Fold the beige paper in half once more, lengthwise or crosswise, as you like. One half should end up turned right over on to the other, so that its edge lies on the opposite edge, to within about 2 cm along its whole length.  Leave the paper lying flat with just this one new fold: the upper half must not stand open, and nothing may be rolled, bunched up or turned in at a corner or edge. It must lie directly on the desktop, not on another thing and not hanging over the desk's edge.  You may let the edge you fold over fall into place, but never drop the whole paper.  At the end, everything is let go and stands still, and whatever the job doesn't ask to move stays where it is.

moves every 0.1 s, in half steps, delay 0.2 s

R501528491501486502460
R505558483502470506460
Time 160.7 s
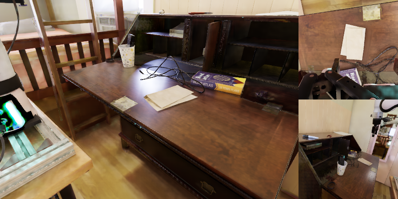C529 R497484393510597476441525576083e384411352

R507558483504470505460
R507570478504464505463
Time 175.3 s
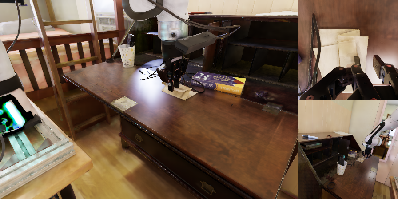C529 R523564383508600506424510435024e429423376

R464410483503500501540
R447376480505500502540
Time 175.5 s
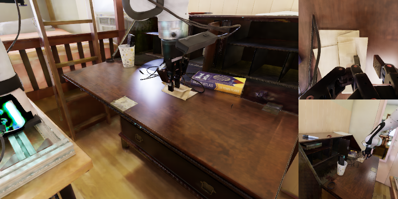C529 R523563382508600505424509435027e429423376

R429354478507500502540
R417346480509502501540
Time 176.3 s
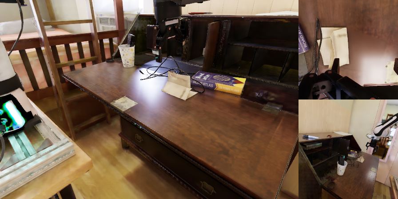C529 R517537376509599505424510436083e409413360

R478498510
R486494507
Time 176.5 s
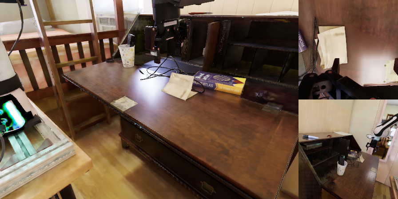C529 R515538376508600505424509436083e408413360

R491492503
R494492500
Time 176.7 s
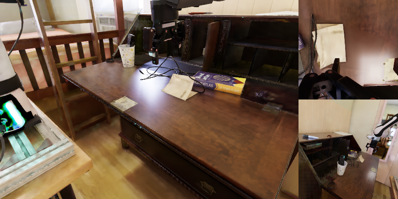C529 R514538376507600505424509436082e408413360

R497496499
hold
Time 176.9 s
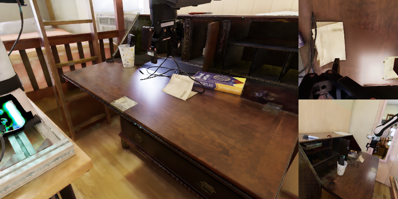C529 R513538377507600506424509436082e407413359

hold
hold
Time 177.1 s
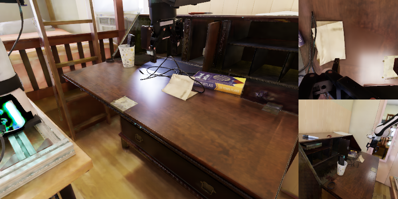C529 R513537377507600506424509436082e407413358

R502502499
R504502499
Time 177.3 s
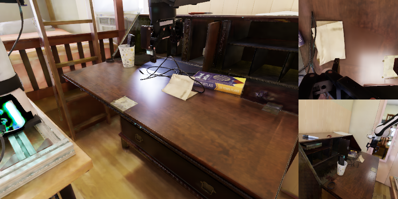C529 R513537377507600506424509436082e406413358

R504502499
R504502499
R504502499
R504502499
R511512501500516500460
R517520500501530502460
R525528500501542502460
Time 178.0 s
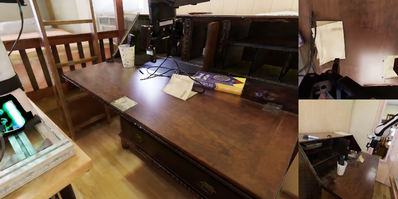C529 R513537377507600506423509437081e406413358

R532534502501548502463
R541536503500552500473
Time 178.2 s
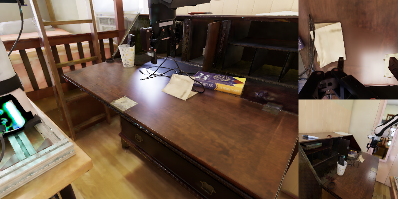C529 R512538376506600506418508443066e407413359

R547536503500554500482
R548536504500554500491
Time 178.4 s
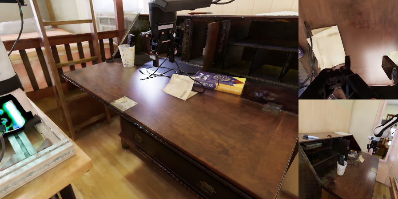C529 R513540376505600505412507453047e409413360

R551536506500554500500
R551538506500554500500
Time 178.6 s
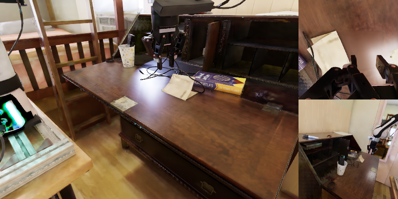C529 R514542376505600504406506465034e411414362

R551538506500554500500
R549538506499554498500
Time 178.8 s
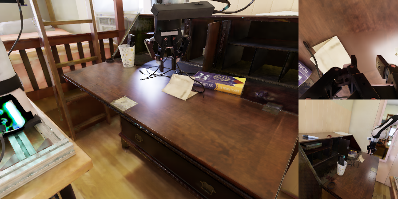C529 R516544376504600503402504478033e414415364

R549538506499554498500
R549538506499554498500
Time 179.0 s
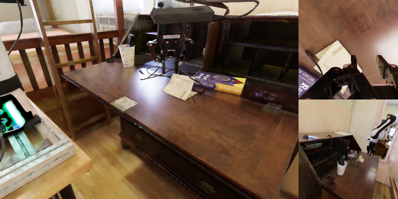C529 R518547376503600502400503492033e417416367

R548538504500554500500
R550540504500554500500
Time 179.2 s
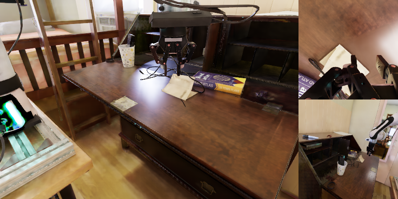C529 R520549376503600501400503506033e420417369

R549540502500554500500
R547540503500554500500
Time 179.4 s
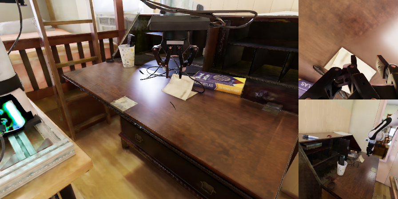C529 R521551376502600501402502519033e422419371

R545540501500554500500
R539532501500538500500
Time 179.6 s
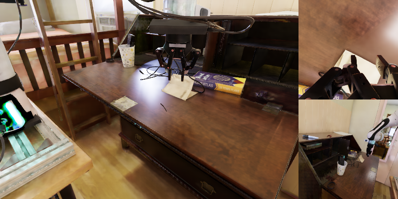C529 R524553376502600500405501532033e425420373

R537530502500536500500
R533528503500534500500
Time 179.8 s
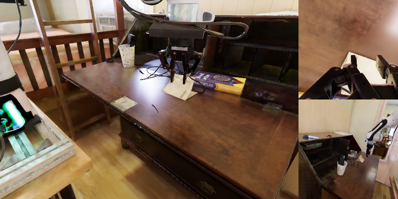C529 R525555376501600500410501544033e427422375

R531526504500534500500
R527522503500524500500
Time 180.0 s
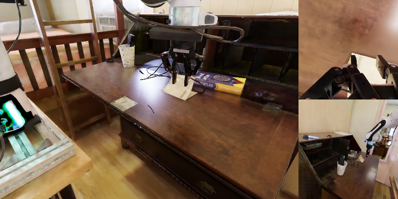C529 R527557376501600500414501551033e429423376

R524522502503522501500
R524522502503524501500
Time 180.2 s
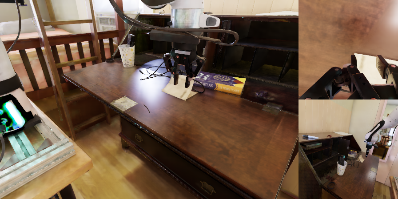C529 R528558376501600499418501558033e431424377

R524524502503528501500
R524524502501528502500
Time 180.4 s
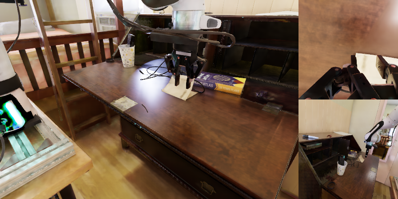C529 R529559376501600499422501562033e432425378

R520522502501520502500
R516518503501512502500
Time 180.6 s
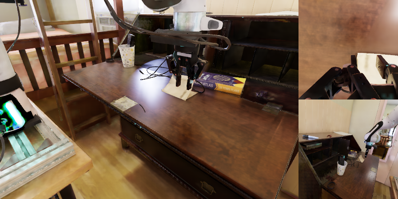C529 R530560376501600499426501567033e433426379

R511514502501506504500
R511510502
